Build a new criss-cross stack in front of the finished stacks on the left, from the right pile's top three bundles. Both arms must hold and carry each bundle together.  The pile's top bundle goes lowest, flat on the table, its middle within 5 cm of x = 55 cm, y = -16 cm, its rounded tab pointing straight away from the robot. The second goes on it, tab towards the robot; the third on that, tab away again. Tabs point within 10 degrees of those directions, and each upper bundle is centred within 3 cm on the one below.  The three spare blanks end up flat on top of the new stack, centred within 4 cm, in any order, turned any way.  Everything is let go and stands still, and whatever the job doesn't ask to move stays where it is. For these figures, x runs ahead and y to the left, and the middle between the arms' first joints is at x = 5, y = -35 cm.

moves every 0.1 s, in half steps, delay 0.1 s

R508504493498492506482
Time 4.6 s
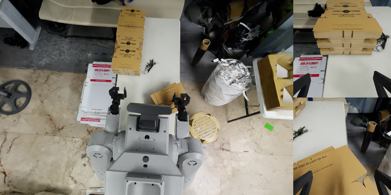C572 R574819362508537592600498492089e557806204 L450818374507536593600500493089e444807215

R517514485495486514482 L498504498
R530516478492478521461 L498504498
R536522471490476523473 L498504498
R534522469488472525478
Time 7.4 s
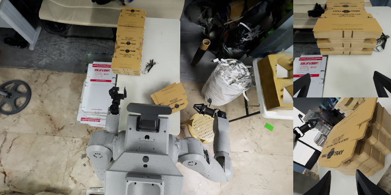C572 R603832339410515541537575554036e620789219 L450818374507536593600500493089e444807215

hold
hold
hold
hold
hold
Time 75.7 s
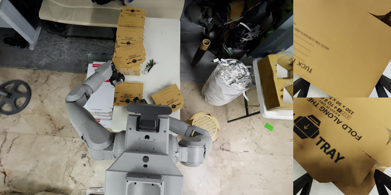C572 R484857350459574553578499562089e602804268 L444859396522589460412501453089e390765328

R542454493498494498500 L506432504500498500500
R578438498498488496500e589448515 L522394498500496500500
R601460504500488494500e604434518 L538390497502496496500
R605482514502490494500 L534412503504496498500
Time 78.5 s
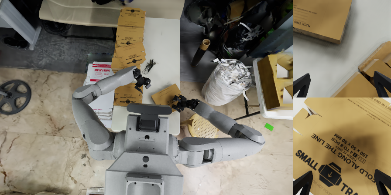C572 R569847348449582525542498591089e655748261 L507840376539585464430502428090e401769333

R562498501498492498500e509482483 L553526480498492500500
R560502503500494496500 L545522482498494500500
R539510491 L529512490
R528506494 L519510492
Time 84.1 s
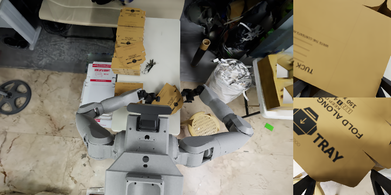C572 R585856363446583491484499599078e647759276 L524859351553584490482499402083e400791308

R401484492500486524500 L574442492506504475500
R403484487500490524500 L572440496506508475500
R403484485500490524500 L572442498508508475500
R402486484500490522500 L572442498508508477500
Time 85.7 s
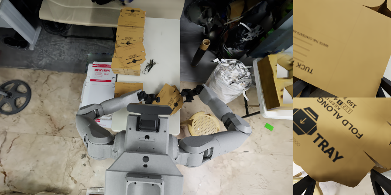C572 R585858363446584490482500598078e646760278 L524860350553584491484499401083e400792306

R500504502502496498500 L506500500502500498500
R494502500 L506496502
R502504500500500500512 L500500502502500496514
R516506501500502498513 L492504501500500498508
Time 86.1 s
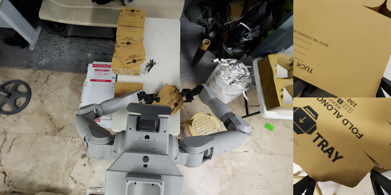C572 R585858363447584490480499598082e646760278 L524860351554584492484500401084e400792306

R514490501500500498508 L490486499500500500506
R510470501 L494466498
R497430490500512500500 L498446506500504500500
R486402481502526502500 L507436513500508498500
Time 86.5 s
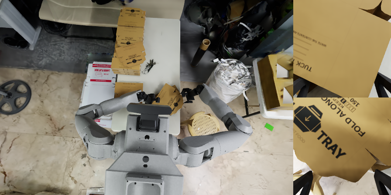C572 R585853362447584490483501599089e648757275 L523857349553584490484499401089e399790307

R484412469502536502500e541446431 L516428529502510496500
R491442461502540500500e535454431 L521430534502512496500
R481484441496540500500 L521444540502516498500
R472502428494538502500 L526450546504520498500
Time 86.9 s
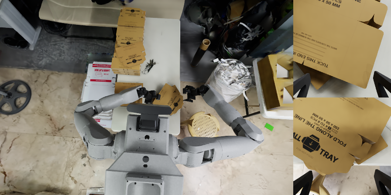C572 R583837359446583509511496599089e654748265 L524846354552584486476499403089e400786314

R474510444498538502500 L532464552504522498500
R476514450498538502500 L532478554502522498500
R480518451498538502500 L530490554502520498500
R478520452498540502500 L530496552502520498500
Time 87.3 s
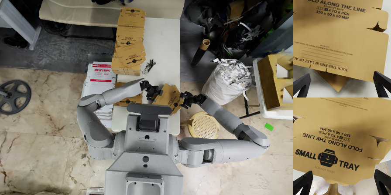C572 R577839351448582525538496592089e657743257 L529842363550584478462499408089e407782324

R474522448498538502500 L530502550502522500500
R474522448498538502500 L530506550502522500500
R474522450498538502500 L534504552504522498500e563496533
R474522448496538502500 L534504550502522498500e564496529
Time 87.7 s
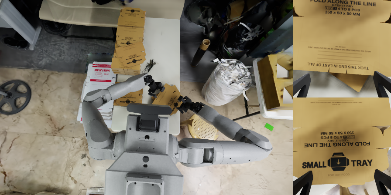C572 R574842344456581540564496577089e658742252 L533845372546584472448499415089e417780331

R472522448496538502500 L534508546500520498500
R470522446498538504500 L532506546502520498500
R468518448498538504500 L532502548502522498500
R466516450498536504500 L530498546502522500500
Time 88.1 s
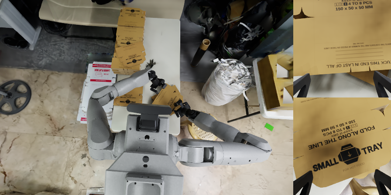C572 R571846336470580551583496556089e657744248 L538848380542584465436500423089e428779336

R471510464498522504500 L525496532502512500500
R476506472498518504500e490524481 L524492526502510498500
R482504475500520502500 L520494523500514498500
R484506471500522502500 L512500525500512500500
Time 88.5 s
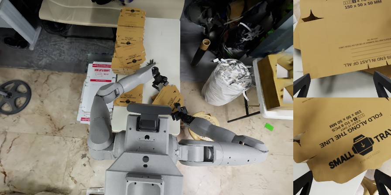C572 R569846333478579557591496541089e655748246 L541849385539584461430500429089e437777340

R475510464496516504500 L516494523502510498500
R480504475496514504500 L518490519502508498500
R487500485498514502500 L515492515500508500500
R489500487500512502500 L511494515500508500500
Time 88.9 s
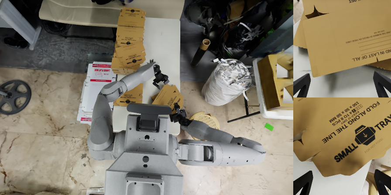C572 R566847328483580558595498531089e654751244 L543848389537584460426500433089e443775342

R487500483500512502500 L511494515500508498500
R487502483500510502500 L511494513502506498500
R489502489 L509494507
R494502494 L506494504
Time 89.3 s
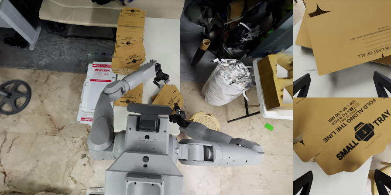C572 R564847326485579559597499525089e653753243 L544848391536584459424500435089e447774343

R498500496 L504494502
R498500496 L502494502
R498500496 L504494502
L502494502
L502496502
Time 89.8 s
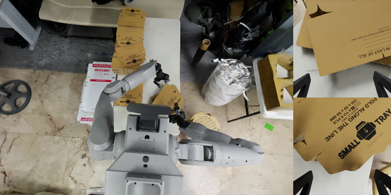C572 R564847326485579559597499525089e653753243 L544848391536584459424500435089e447774343

hold
hold
hold
R498528502 L508524499
R496554502498502500500 L512550501500502500500
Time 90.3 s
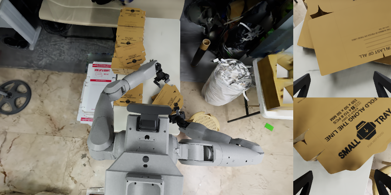C572 R564848326486579560597499524089e652755243 L545849392536584459423501436089e449774343

R494564504498502500493 L512560495498502502495
R492556505498500500493 L509554487498500502495
R495532510 L507536481
R497514514 L500522480
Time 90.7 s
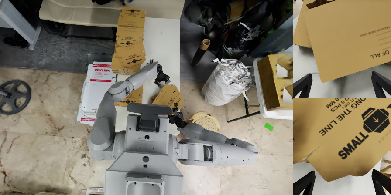C572 R563859327486580558597500523082e650760243 L547857391535584459423501436084e455775342

R500498522504500500500 L502512478498500500500
R500490528 L504510476498502498500
R503482536508500499500 L513510465494502496500
R504476546510500499500 L524510452490504497500
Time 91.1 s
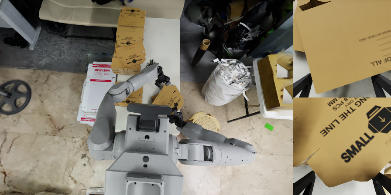C572 R562859327486581557597500524082e649762243 L547858389535584459423501437084e454777341

R503462560516502501500 L530508444490504497500
R500450574522502504500e494510502 L543504432487506493500
R501442584529504506500e494510502 L550502422485508491500
R499434594533506505500 L557500411481508489500
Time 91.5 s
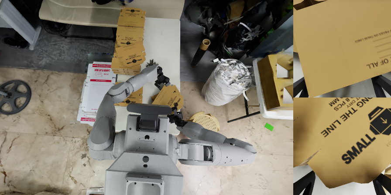C572 R562859327485581557597500526082e649762243 L547859389534584458423500437084e454777340

R497430594533508505495 L558494419483508489495
R495428593533506507495 L558488425483508487495
R495418593531506508495 L559474431485506487500
R493410591531506508505 L559462437485506487500
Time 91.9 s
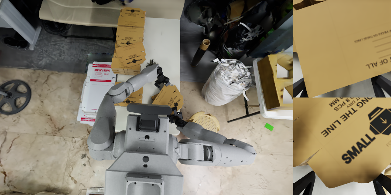C572 R562859327485581557597500526082e649762242 L546859388534584458423500437083e454777340

R493402591533506507500 L559454435485508487500
R493398593533504507500 L557452433485508487507
R493402591533504507500 L557456433483508487500e507512489
R493408591531504508500 L555462432483508487500e511514487
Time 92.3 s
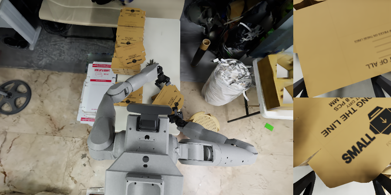C572 R563855328486580558597499525081e650760242 L547854389534584458422501437083e452777341

R491418589531504508500 L555474430483508489500
R493426585529504508500 L556482425483508489500
R493428587529504508500 L555484428483508489500
R493428587529504508500 L555484428483508489500
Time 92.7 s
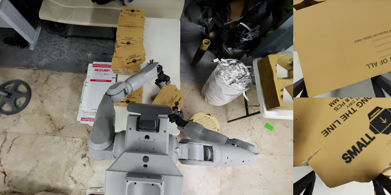C572 R563854328486580558597499525081e650759242 L547853389534584458422500437083e451777341

R493428587531504508500 L555484428483508489500
R493428587531504508500 L557482427483508489500
R493428587529504508500 L557482427483508489500
R493426587529504508500 L557484427483508489500
R491418587531504508500 L552474426483506489500
R489412587531502508500 L550466426483506487500
R487398589531498508500 L540452425483502487500
R485390591531496508500 L534444423481500487500
R479390596531492508500 L524444422481496487500
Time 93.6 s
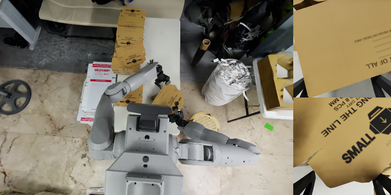C572 R562850328484580558596499527081e651757243 L545849388535584460424501435083e446777340

R475394596531488508500 L520450420479494488500
R469406597531484510500 L510464417479490488500
R465416597531482512500 L507472413479488486500
R457420598529478512500 L497476412479486486500
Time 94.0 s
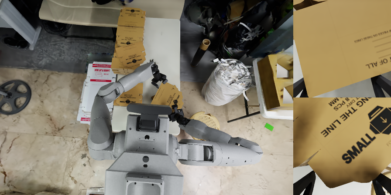C572 R561846330478580555592499538081e653755245 L536845388540585465432501426083e433778338

R449420596529476514500 L493476410479484486500
R441420597529474516500 L489474411479480484500
R433422595527472516500 L487472409479480484500
R439422587525480518500 L511474413479488484500
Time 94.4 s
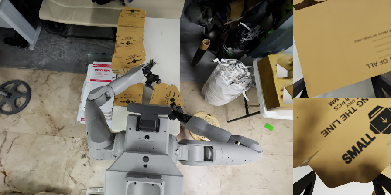C572 R557846334468581549583499555081e653755248 L522845386546585473448501414083e417780332

R430420586526480520500 L513472413481488483500
R424422584526472520500 L511468413482486481500
R428422580526478520500 L523466414482492481500e464524455
R414420575524476522500e480536532 L517468410481492481500e462524449
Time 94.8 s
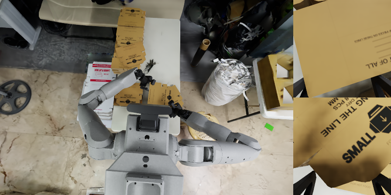C572 R554846339461581544574499567079e652757252 L510845385550584480463500407083e404781324

R407424573522468520500e477540538 L513466409484486481500
R415426565520474523500 L529466409482494479500
R400422562520472525500 L525466408480494477500
R394426560520466525500 L521460410484490479500
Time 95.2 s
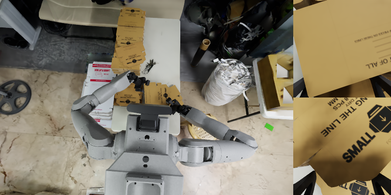C572 R551846343456581538564499577079e649761257 L500846382552584488478500403083e393781314

R385426565518456523500 L511456407486482477500
R372424558516454525500 L509456407484482475500
R368428550512454525500 L513458409486484475500
R367432544510454527500 L519456410488484473500
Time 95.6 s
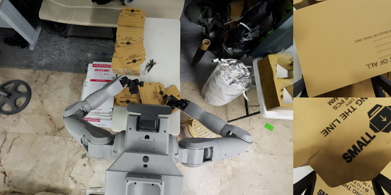C572 R545846352450582527544497590079e646765266 L487845378554584502501501400083e381779302

R362434537508452527500 L524452416490482473500
R377430524508466527500 L548452426490496473500
R373430518506466528500 L551452430492496473500
R367434520506458528500 L545446436496490472500
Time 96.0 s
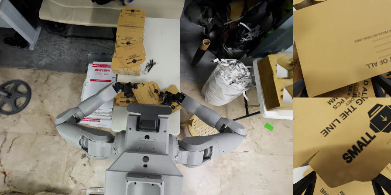C572 R539847357447583517528498596079e641769276 L477846373553584510518501402083e373777292

R375432518506464530500 L555448440496494470500
R500500500500500500500 L500500500500500500500
R500500500500500500500 L500500500500500500500
R492494501500496502514 L512496499
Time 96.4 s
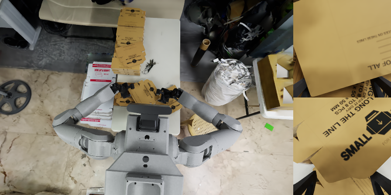C572 R533845359443581512519499598077e638770281 L470850375546588512520503402080e371776290

R483490509 L508492499
R495488512502500502495 L500504496
R504496506500500498488 L502502496
R506500504500500498492 L500502496
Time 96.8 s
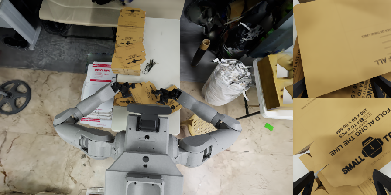C572 R529843360440579511517499599076e637771282 L471848375548587512521503402080e372776292

R506500504
R504500502 L500502496
hold
hold
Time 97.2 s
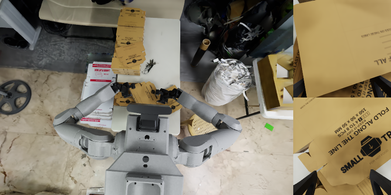C572 R529843360440579511517498599076e638770282 L471849375548587512521503402080e372776291

hold
hold
R506506502502504504514 L490498503500500500511
R512514503503506508514 L479496508500500500511
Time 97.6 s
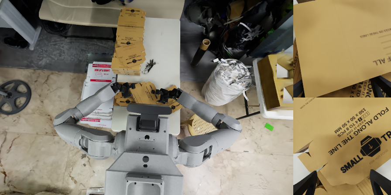C572 R529843361440579512517498599081e638770281 L471848375548587512520502402084e372776291

R518520503503508508509 L485486507502506506507
R520526494498506506500 L490480505503508512500
R513522491498504506500 L499474508505508512500
R508514495500504506500 L505472514507508510500
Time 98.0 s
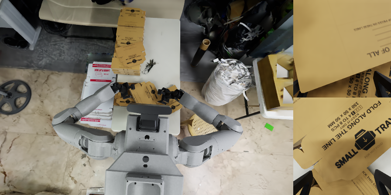C572 R532846362437576515521498598089e639771279 L470847373545589510516503401089e371774293

R504508498 L501482512504504506500
R506508498500504502500 L499486508502504506500
R506510500500504504500 L498486504503506508500
R508512499500504506500 L498484504505506510500
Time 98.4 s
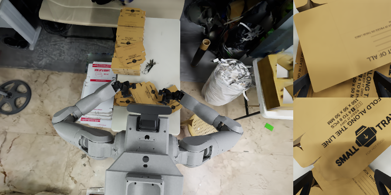C572 R533847362435574517523497597089e639771277 L471845374542590510511506401089e371773295

R510514497 L499478512507506508500
R506510498 L497484510504502506500
R502504498 L495492508
L494498504
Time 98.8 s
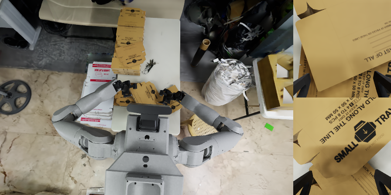C572 R535848362434573518524498597089e639771276 L471841375539591511508509401089e371772297

L494500504
L494500504
L494500504
L496500502
hold
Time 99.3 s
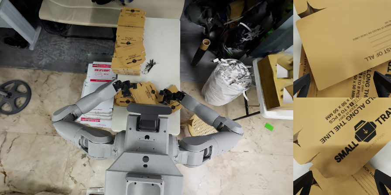C572 R535849361434573518524498597089e639771276 L471842375539591511509509401089e371772297

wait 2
R498520498 L496510504498502500500
R498542494500502500500 L494520506
R492550497498502500493 L500522504498502498495
R477548494498500500493 L506518500500500498495
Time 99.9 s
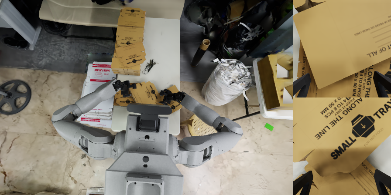C572 R536854362435573520527498596087e639772276 L469844376538592510508508401088e371772297

R474528498498498502495 L514512495
R500500500500500500500 L500500500500500500500
R500500500 L500500500
R501510492
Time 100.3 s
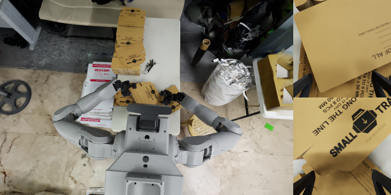C572 R537853362434573521527497596082e638773276 L470844376538592511508509401084e371772297

R498508496 L506502498
R496500494 L502504498
R496500496 L502504498
R498500496
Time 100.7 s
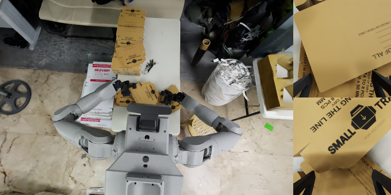C572 R537854362434573520527497596082e638772275 L469845376538592511508509401084e371772297

R496500496
R498500496
R499500492500498500508 L502500498500500498506
R503500488500498500508 L506500496500502498506
R495506484498498500505 L506502498
R489512485 L506502498
R483510489498498498500 L506502498
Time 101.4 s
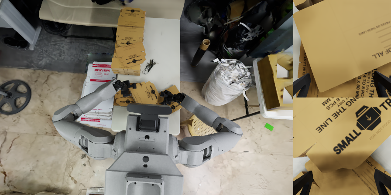C572 R536855360434573519526498597089e638773275 L470845376538592511508508401089e372772297

R486512495 L506502500
R486510501 L506502500
R488510505 L506500500
R494510504 L506500498
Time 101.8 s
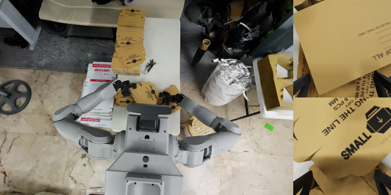C572 R533857359434573518525499597089e637774276 L470845376538592511508508401089e372773297

R494510504 L504500500
R492510505
R494508504
R496504504
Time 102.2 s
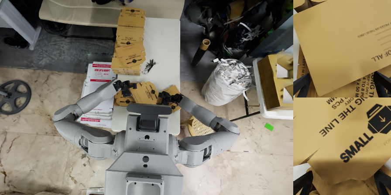C572 R532858359434573517525499597089e636775276 L470845376539592511508508401089e372773297

hold
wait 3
R498500506500500500493 L504502498500498500495
R497500508500502500493 L508504495500498500495
R489496507 L511504489
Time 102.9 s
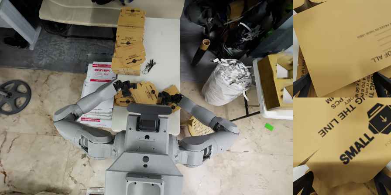C572 R532859360434573517525500597082e635776277 L471846376539592511508509401084e372773297

R482490505500500502500 L513504487498500500500
R472482506502498504500 L519502482498502498500
R466476505503496508500 L528498478496504496500
R452466506505494512500 L534496471493504492500
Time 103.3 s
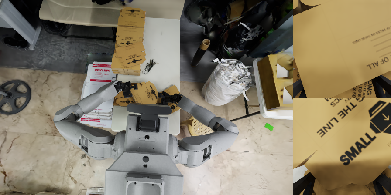C572 R532860360436575517525500597082e635776277 L472846375538592511508509401084e373774297

R440456505505494518500 L541496465491506491500
R428446504508494521500 L553494458491508487500
R416436505508492525500 L564492449489510485500
R410430503508492527500 L570490444489512483500
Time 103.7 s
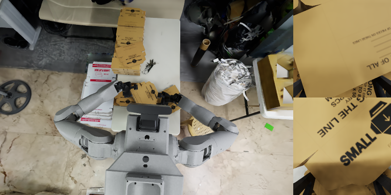C572 R532860360436575517525499597082e635776277 L472846375538592511509509401084e373774297

R402424504510490529500 L577488438486514481500
R406422507510490529495 L572484448488514481495
R411420511510492529495 L567478457491512483495
R413410513510492525500 L565472463492512479495
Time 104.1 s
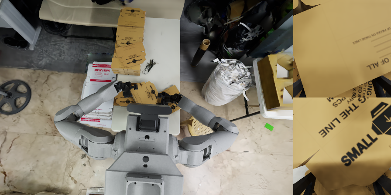C572 R532860359435575517524499597080e635776277 L472846375538592511509508401084e373774297

R415400515510492523500 L566464469492512477505
R415390513507492517500 L568462467492512469500
R417388510507490515500e490502521 L573462464489512463500
R417396510507490517500e487506519 L575464462491512467500
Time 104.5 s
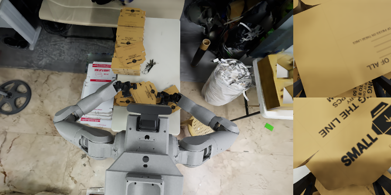C572 R531855360440578516524499597080e635775278 L471845375544589510509507401084e372774296

R414406507507490517500 L579466460491512467500
R414412499505490518500 L581468458489514467500
R414410501505490518500 L583466457489514465500
R414410503508488519500 L587460459491514465500
